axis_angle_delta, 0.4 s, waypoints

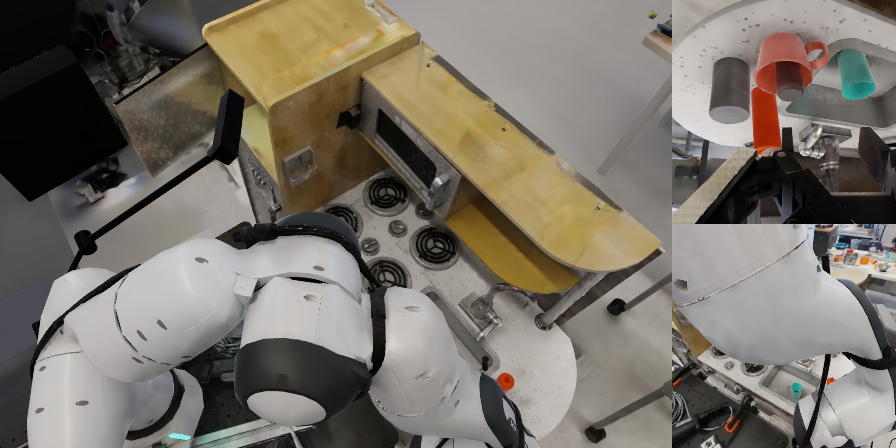R 484 -314 121, 58 33 -74, -45 89 4, 52. Camera 181 -303 1152, 27 42 -86, 84 -54 0

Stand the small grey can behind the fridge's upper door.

position: 0.3 -1.7 -0.9; rotation: -0.71 -0.64 -0.29 2.3; gripper: 5.1
